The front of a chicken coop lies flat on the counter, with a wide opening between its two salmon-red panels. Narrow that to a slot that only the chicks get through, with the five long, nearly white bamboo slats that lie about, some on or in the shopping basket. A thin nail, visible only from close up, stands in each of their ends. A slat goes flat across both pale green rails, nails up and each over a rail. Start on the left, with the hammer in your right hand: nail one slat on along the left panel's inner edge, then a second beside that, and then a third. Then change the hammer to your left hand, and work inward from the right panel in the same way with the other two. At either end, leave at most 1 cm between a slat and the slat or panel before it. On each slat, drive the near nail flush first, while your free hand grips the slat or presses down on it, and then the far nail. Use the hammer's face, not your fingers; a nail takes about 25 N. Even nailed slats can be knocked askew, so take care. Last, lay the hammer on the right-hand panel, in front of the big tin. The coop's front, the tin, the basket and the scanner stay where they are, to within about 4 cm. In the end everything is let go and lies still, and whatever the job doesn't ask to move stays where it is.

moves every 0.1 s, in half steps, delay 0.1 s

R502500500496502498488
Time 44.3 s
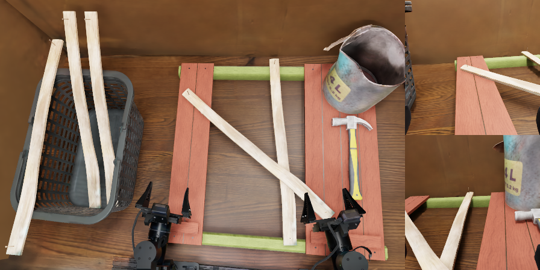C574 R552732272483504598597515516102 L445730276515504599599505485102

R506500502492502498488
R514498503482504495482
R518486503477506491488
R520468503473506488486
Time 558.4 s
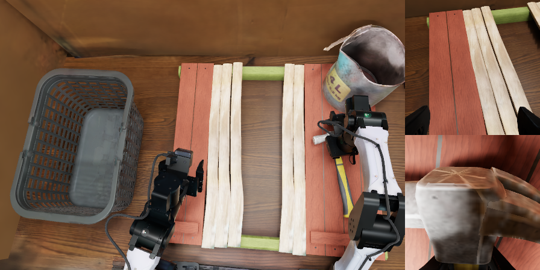C574 R570766303493599490598509515025 L461720293518558579597501477070

R508506492496496496490
R504502496
R502502496
R502502496
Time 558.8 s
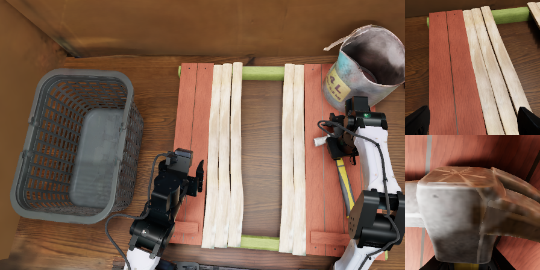C574 R571766303493599490598508517025 L461720293518558579597501477070

R502502496
R502502496
R502502496
R502502498
R502502498
R502502498
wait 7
R502502498498500500531
R502502498498500500531
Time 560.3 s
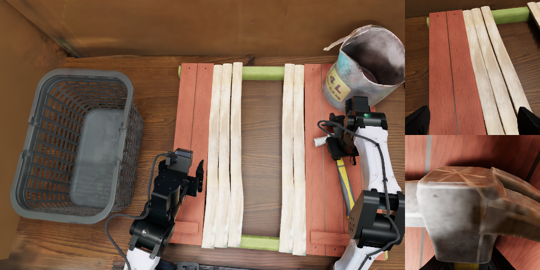C574 R571766302494599489598508517030 L461720293518558579597501477070

R500502502500500500524
R499504510
R497504510
R496504508
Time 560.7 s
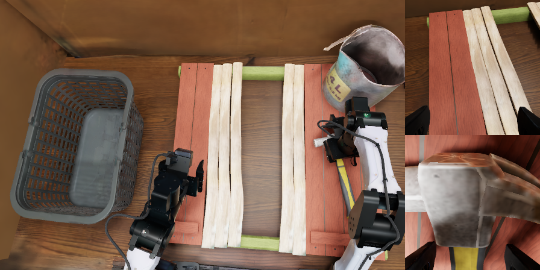C574 R571766301495599487598507517055 L461720293518558579597501477070

R496496506502502504476
R496488504502502504476
R492468506504500506513
R490448509504500506524
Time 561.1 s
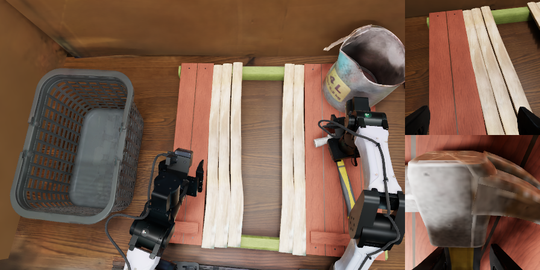C574 R572766300496599485598507517043 L461720293518558579597501477070

R492422508512502503516
R492406508522502503505
R492390492534506502506
R491370484546508501500
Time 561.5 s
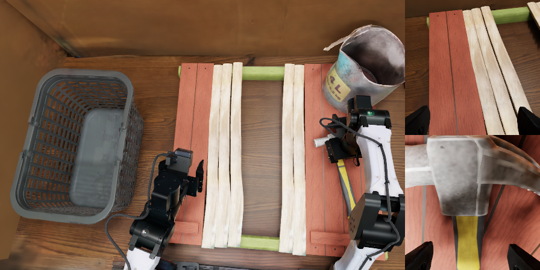C574 R572758299496599488599506516061 L461720293518558579597501477070

R488370467550512503506
R486382459550512505500
R483394451551514507505
R481396451551512507500
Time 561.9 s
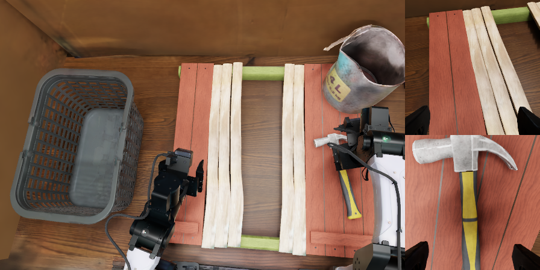C574 R573740293499599514599499510068 L461719293518558579597501477070

R481404455547512507500
R482414461541510508500
R482438469531506508500
R483454477525504509500
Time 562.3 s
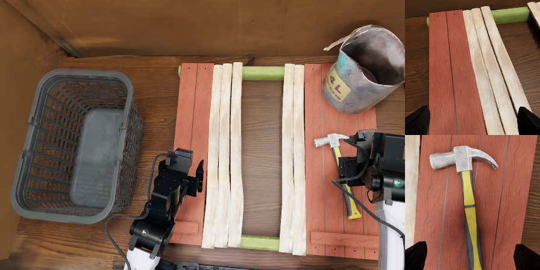C574 R572726287502594535600497504069 L461719293518558579597501477070

R483472487517500509500
R484482493510498507500
R484486497508498508500
R484486497508498508500
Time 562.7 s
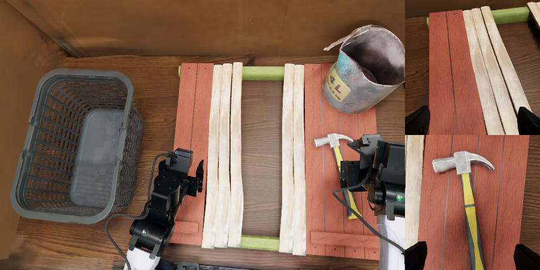C574 R572725286502592538600497502069 L461719293518558579597501477070

R484486497508498508500
R484486497508496508500
R486488497506496506500
R490490497504498504500
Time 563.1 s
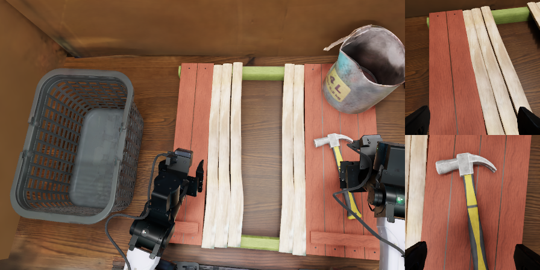C574 R571723286500592540600499502069 L461719293518558579597501477070

R494496498
hold
hold
hold
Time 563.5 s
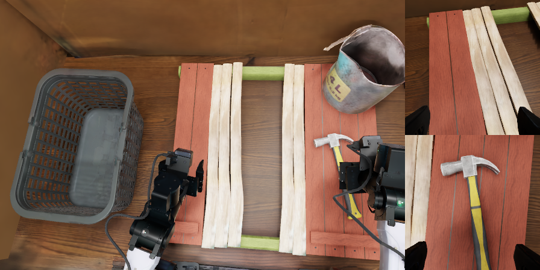C574 R570723285498591541600501503069 L461719293518558579597501477070

hold
hold
hold
hold
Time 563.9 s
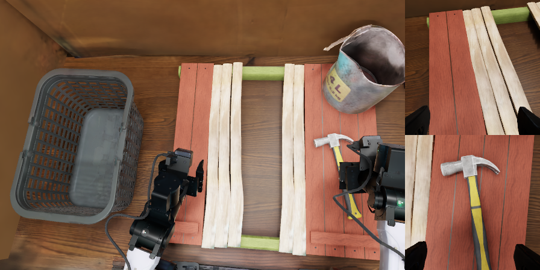C574 R570723285498591541600501502069 L461719293518558579597501477070

hold
hold
hold
hold
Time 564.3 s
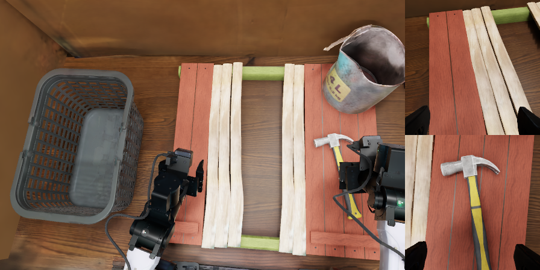C574 R570723285498591541600501502069 L461719293518558579597501477070

hold
hold
hold
hold
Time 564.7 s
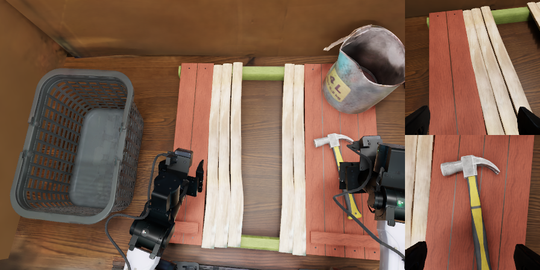C574 R570723285498591541600501502069 L461719293518558579597501477070

done
